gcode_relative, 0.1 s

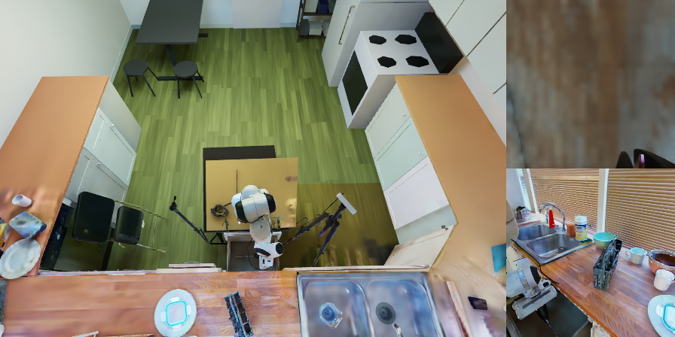R 307 14 -133, -3 -45 -89, 100 -5 -1, 5. Camera 576 -22 1701, -48 3 -88, 7 100 0

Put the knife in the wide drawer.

G91 G1 X0.1 Y-0.3 Z-3.3 A0.0 B0.0 C0.0 S0.0
